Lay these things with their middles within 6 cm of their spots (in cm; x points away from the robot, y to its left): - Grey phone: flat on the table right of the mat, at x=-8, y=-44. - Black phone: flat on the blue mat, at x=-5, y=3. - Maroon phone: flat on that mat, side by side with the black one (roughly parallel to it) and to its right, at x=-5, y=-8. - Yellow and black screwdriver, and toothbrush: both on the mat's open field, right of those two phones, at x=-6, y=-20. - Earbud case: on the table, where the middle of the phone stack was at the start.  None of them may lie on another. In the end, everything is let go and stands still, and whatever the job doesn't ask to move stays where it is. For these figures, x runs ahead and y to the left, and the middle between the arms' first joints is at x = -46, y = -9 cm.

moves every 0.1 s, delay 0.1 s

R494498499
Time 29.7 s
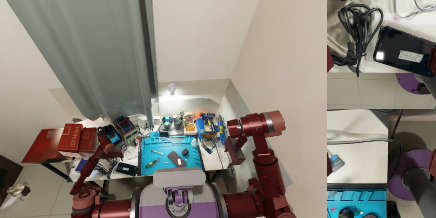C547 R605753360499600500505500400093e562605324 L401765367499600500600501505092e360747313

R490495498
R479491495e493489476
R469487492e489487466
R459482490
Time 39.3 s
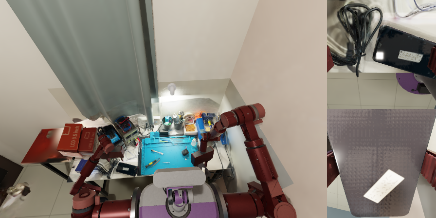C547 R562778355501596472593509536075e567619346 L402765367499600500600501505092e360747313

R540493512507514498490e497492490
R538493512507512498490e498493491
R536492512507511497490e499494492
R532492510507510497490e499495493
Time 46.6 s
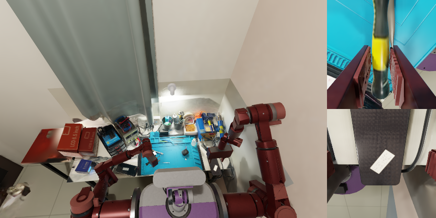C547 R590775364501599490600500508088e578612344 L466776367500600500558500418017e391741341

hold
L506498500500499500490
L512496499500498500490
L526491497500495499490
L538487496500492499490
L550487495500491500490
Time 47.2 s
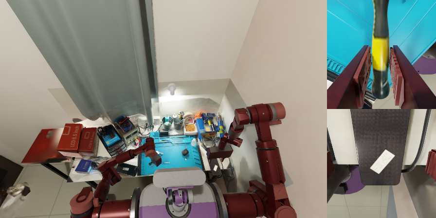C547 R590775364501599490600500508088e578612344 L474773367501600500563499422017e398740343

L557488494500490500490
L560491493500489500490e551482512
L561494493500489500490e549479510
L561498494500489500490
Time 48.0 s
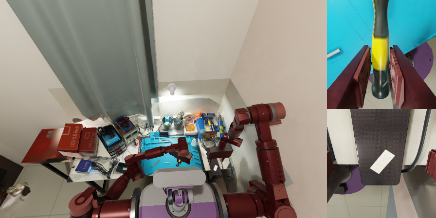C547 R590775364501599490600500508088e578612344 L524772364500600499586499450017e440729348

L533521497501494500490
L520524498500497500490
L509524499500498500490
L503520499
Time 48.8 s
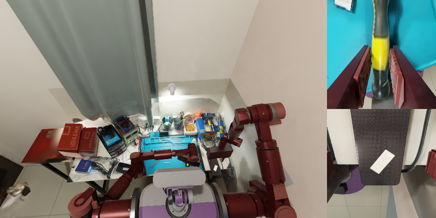C547 R590775364501599490600500508088e578612344 L537787362500600499590499457017e448723348

L500501500500500500511
hold
hold
hold
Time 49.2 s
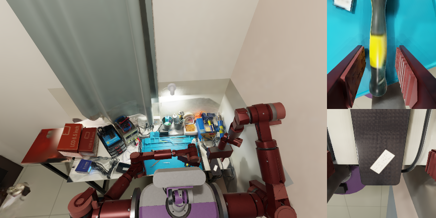C547 R590775364501599490600500508088e578612344 L537787363500600499590500457028e448723348

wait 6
L500496500
L500493500
L498484501500502500500
L495476503500504500500e495481513
L488473508500510500500e487477518
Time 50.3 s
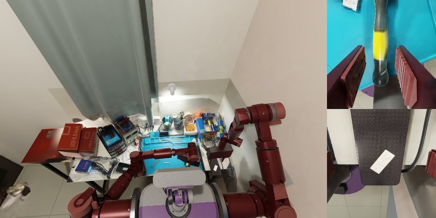C547 R590775364501599490600500508088e578612344 L536783363500600499589499455028e447721350

L481471513501515500500
L472479516501520500500
L466486519500525500500
L463493521500527500500
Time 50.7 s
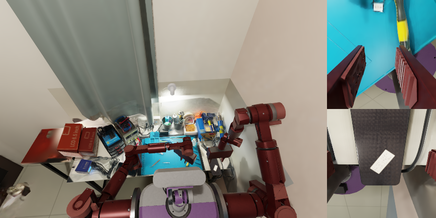C547 R590775364501599490600500508088e578612344 L527773368500600500573500432028e438713356

L462497522500528500500e461489514
L461500522500528500500e460490512
L460500523500528500500
L460503522500527500500
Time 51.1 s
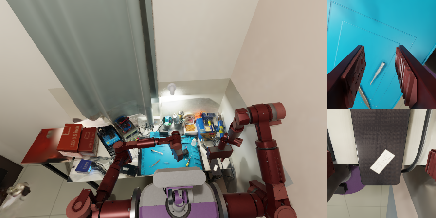C547 R590775364501599490600500508088e578612344 L510771376501600500536499407028e422710361

L461505522500527500500
L461507522500528500500
L461508522500528500500
L466507518500524500500
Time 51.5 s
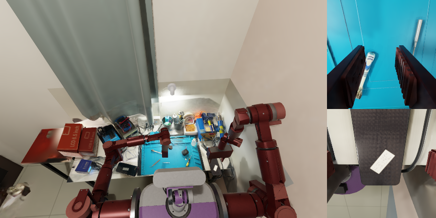C547 R590775364501599490600500508088e578612344 L493774385501600499491499400028e406709362

L472506515500519500500
L481504511500513500500
L488503507500508500500
L494501503500504500500
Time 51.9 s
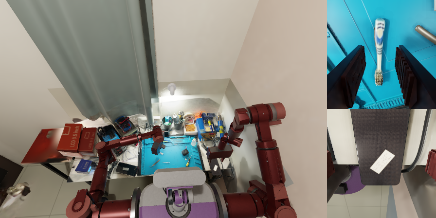C547 R590775364501599490600500508088e578612344 L482776391501600499465500406028e397709361

hold
hold
hold
L499505501
L499510502500499500500
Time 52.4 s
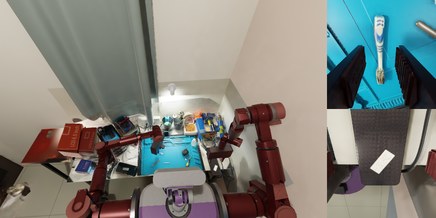C547 R590775364501599490600500508088e578612344 L481776391501600499463500407028e396709361

L499517502
L498522501500498500500
L498521500
L499518501
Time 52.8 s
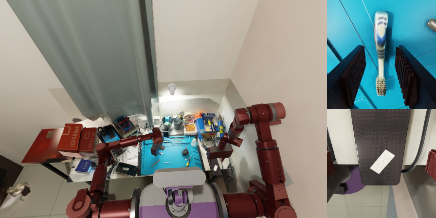C547 R590775364501599490600500508088e578612344 L481784392501600500465500406028e396712359

L500512500
L500507499
L500503500500500500472
L500501500500500500472
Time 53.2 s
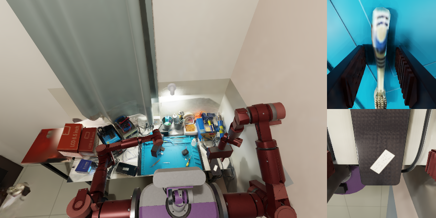C547 R590775364501599490600500508088e578612344 L481788392501600500465500406020e396714359

L500501500500500500488
L500500500500500500489
L500500500500500500489
L500498500
L500495500
L501487500
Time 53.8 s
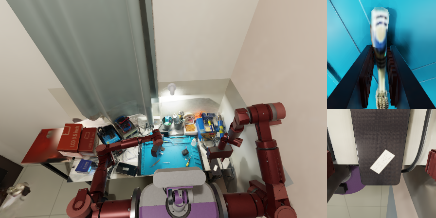C547 R590775364501599490600500508088e578612344 L480788392501600499465500406012e396714359

L502481499
L503479499
L503479499
L503483499
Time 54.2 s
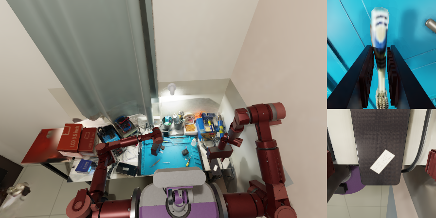C547 R590775364501599490600500508088e578612344 L481781392500600499466499406012e396711360

L503488499
L502494499
hold
hold
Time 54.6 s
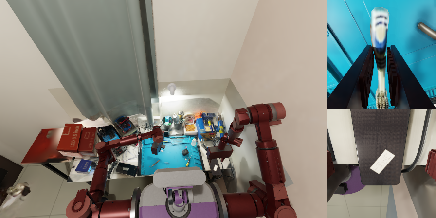C547 R590775364501599490600500508088e578612344 L482777391500600499466500406012e397709361

hold
L504499497500503500490
L508498495500507500490
L516496489500514500490
L523495484500520500490
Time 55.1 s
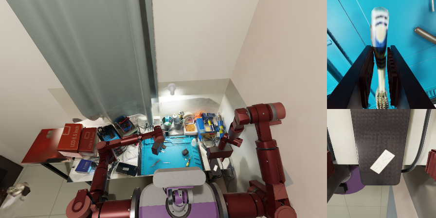C547 R590775364501599490600500508088e578612344 L485776390501600499458500409012e399708361

L530495480500525500490
L535495477500529500490
L537496476500530500490
L536498476500529500490
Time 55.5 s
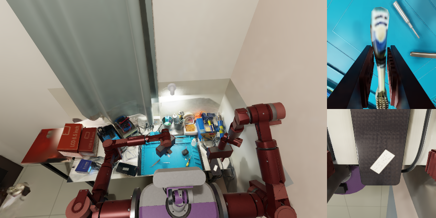C547 R590775364501599490600500508088e578612344 L498774381501600499425500434012e410706363

L536500476500529500490
L536500477500530500490
L535502477500529500490
L535504477501528500490e533501493
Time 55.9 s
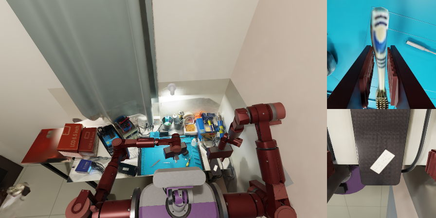C547 R590775364501599490600500508088e578612344 L514774371500600499403500475012e424704363

L528511481500523500490
L522516485500517500490
L513520491500510500490
L506524495500504500490
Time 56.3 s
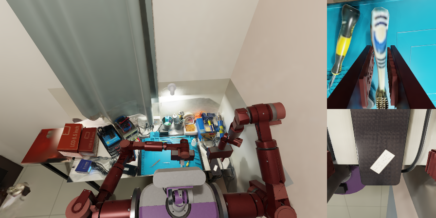C547 R590775364501599490600500508088e578612344 L526779365500600500400500506012e434705361

L502521498
L500517499
L500511500
L500506500
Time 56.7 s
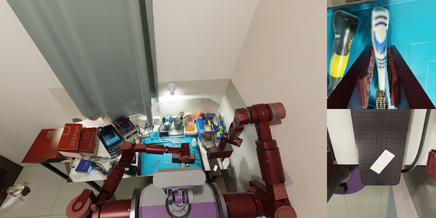C547 R590775364501599490600500508088e578612344 L527787364500600500400500509012e436709359

L500502500500500500514
L500501500500500500512
hold
hold
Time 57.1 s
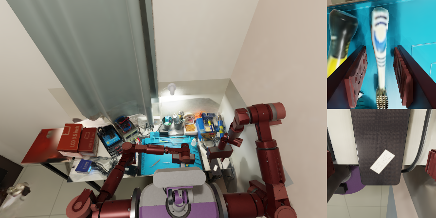C547 R590775364501599490600500508088e578612344 L527788364500600500400500509024e436709359

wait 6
L500496500
L500492500
L494488501500498500500
L488484503500495500500
L473484507500489500500
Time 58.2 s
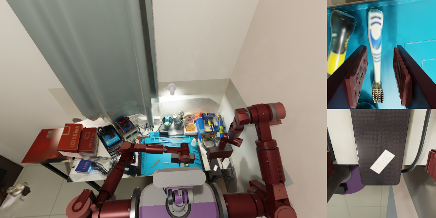C547 R590775364501599490600500508088e578612344 L526786364500600500400500507024e435709359

L461485509500484500500
L449491513500480500500
L442496514500477500500
L439500515500476500500
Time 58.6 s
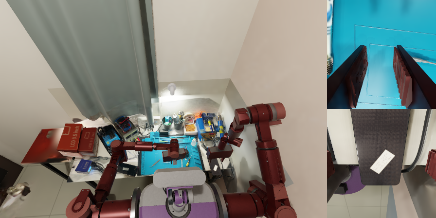C547 R590775364501599490600500508088e578612344 L506779367500600500402500479024e416708362

L439503515500476500500
L444507513500477500500
L448510512500479500500
L461514509500485500500e465516485
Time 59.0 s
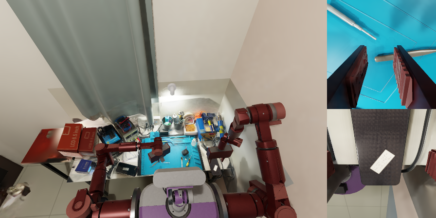C547 R590775364501599490600500508088e578612344 L481781372500600500416500446024e393712359

L474516506500490500500e477517487
L488516501499495500500
L496514500
L499508500
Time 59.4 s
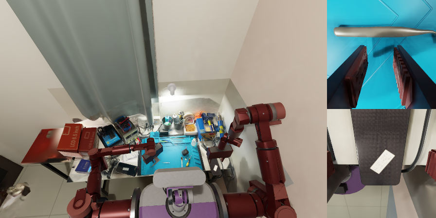C547 R590775364501599490600500508088e578612344 L472787374500600499424500435024e384718354

L499504500
L500502500
hold
hold
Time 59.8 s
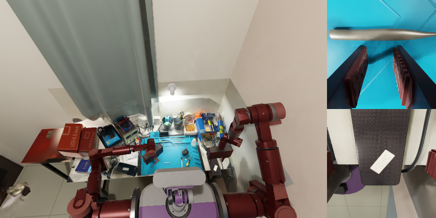C547 R590775364501599490600500508088e578612344 L472789374500600499424500436024e384719353

hold
L501501499
hold
L503501497
L504501494500499500500
L505501493500498500500
L506501492
L505501493500499500500
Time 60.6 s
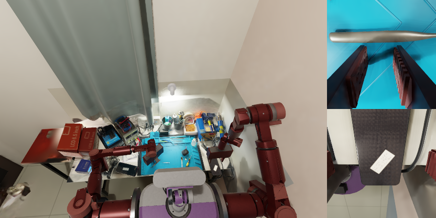C547 R590775364501599490600500508088e578612344 L473789373500600500425500433023e385719353

L503501495
L502501497
L502501498
hold
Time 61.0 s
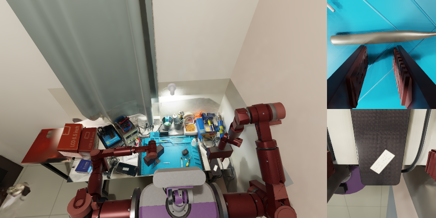C547 R590775364501599490600500508088e578612344 L474789372500600501426500433023e386720353

L501501498
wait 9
L500500498
L500500499500499500500
hold
L500500499
hold
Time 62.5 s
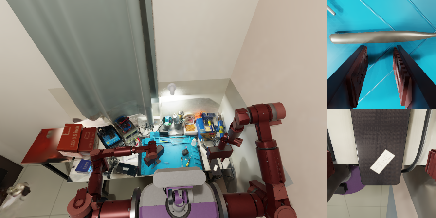C547 R590775364501599490600500508088e578612344 L474789372500600500426500432023e386720354

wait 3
L501500499500501500500
L501500498500502500500
L501500498499503500500
L501499498500503500500
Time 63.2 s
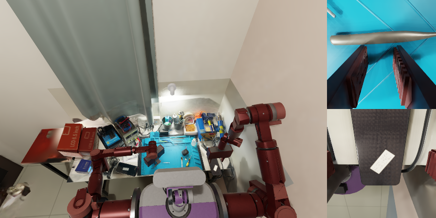C547 R590775364501599490600500508088e578612344 L474789371500600501426500433023e386720354

hold
hold
hold
hold
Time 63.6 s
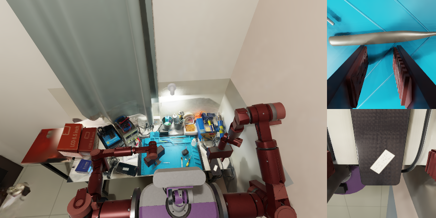C547 R590775364501599490600500508088e578612344 L475789370500600500424500435023e386719354

L500499501
L499498502
L496491502
L494486502499499500500
L485481501499495500500
L476477499500492500500
L463477496499488500540
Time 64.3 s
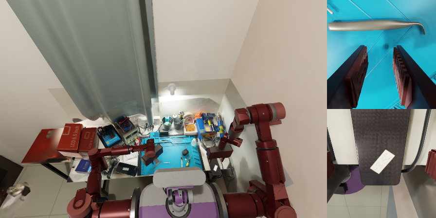C547 R590775364501599490600500508088e578612344 L472784370500600499426499433023e383717354

L453479493499485500540
L447483492499483500540e456507475
L444485491499482501528e456510469
L443491489498482501510
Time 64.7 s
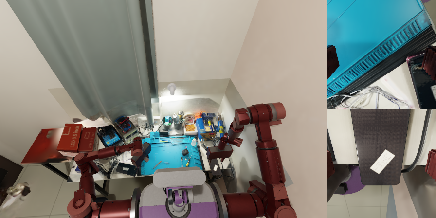C547 R590775364501599490600500508088e578612344 L450774366500600498445498417085e365717344

L443494490498482501500
L450498492499484501500
L458500493499486501500e471507466
L471501494499490500500e483510475
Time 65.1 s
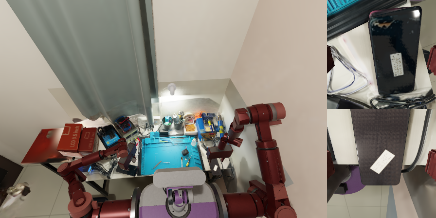C547 R590775364501599490600500508088e578612344 L428772362500600495467495406090e349717330

L483503496499494500500
L492502498
L498501500
hold
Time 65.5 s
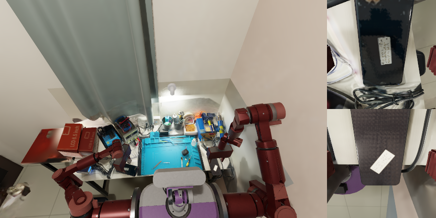C547 R590775364501599490600500508087e578612344 L421772360500600494475494403090e344719324

hold
L499503499
L498507499502500500500
L496515498
L495520497502500500500
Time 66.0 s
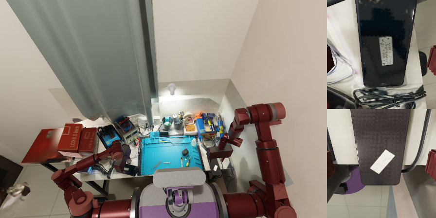C547 R590775364501599490600500508087e578612344 L421773360500600496475496403090e344720322

L495522497503500500500e497517481
L496523498e499519480
L498519498501500499500
L499513499
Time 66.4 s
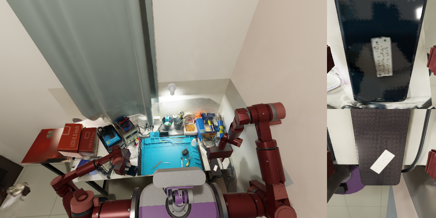C547 R590775364501599490600500508087e578612344 L419784359500600499475499403090e342726315

L499509499
L500505500e504510496
L500502500500500501467e504509497
L501501499500500500467
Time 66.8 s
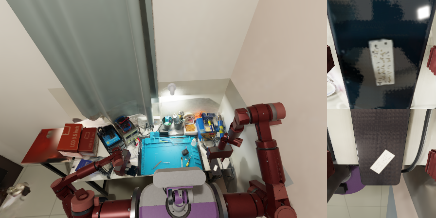C547 R590775364501599490600500508087e578612344 L419787359500600500475500403084e342728313

L500500500500500500481
L499500500500500500481
L500500500500500500481
L502497501
L504495502
L508488506
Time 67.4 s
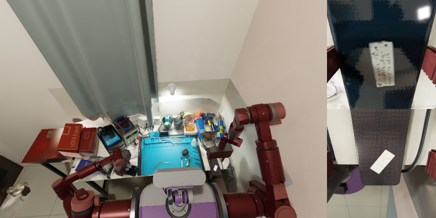C547 R590775364501599490600500508087e578612344 L419787359500600500475500403077e343729313

L512482509
L514478511e518507518
L514477511e520508518
L511483509
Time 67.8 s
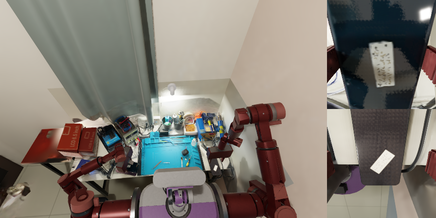C547 R590775364501599490600500508087e578612344 L424779362500600499475499403077e348730320

L507489506
L503495503
hold
hold
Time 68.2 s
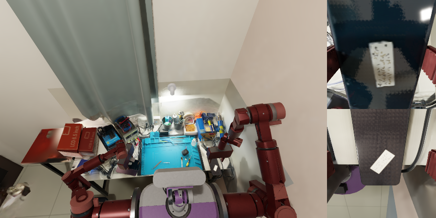C547 R590775364501599490600500508087e578612344 L426775365500600500475500403077e352730324

hold
L503499501500503500490
L506499503500506500490
L513499507500513500490
L519498509500519500490
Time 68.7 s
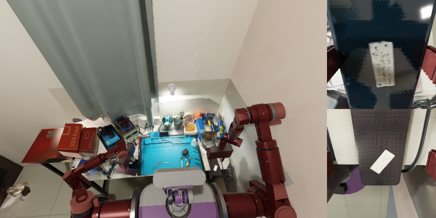C547 R590775364501599490600500508087e578612344 L428774366500600500467500406077e354730326

L525498511500523500490e523503519
L529498513500527500490e526502520
L530499513500529500490
L530500514500529500490
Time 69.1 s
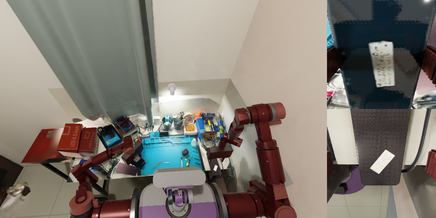C547 R590775364501599490600500508087e578612344 L438774371500600499438500421077e361730334

L530502514500528500490
L530503514500528500490
L529505514500528499490
L529508514500528499490e524498513
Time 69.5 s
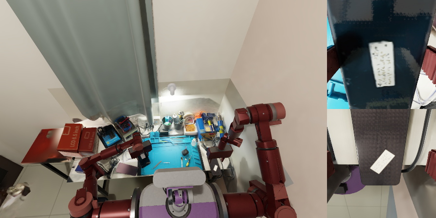C547 R590775364501599490600500508087e578612344 L452775378500600499408500462077e372726344

L526512512500525500490e523500510
L523515509500521500490
L515515507500514500490
L509515504501508500490
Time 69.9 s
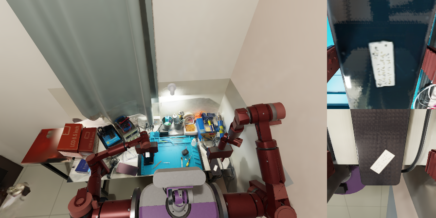C547 R590775364501599490600500508087e578612344 L462781383501600499400501497077e380726348

L504511502500503500490
L500508500
L500504500
hold
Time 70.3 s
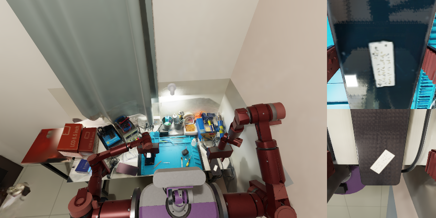C547 R590775364501599490600500508087e578612344 L463785384500600499400500501077e382726348

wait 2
L501503500
L501506499
L501506499
L501505500
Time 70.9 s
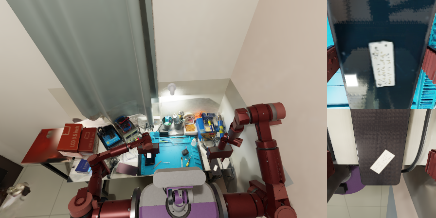C547 R590775364501599490600500508087e578612344 L464786384501600499400501501077e382727348

L500502500500500500514
L500501500500500500508
hold
hold
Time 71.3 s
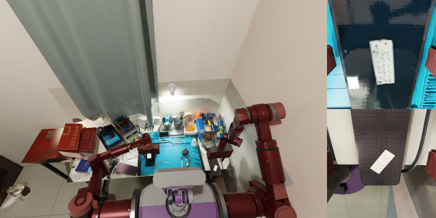C547 R590775364501599490600500508087e578612344 L464787384501600499400501501086e382727348

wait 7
L500496500
L500493500
L497488498500498500500
L493482496500495500500
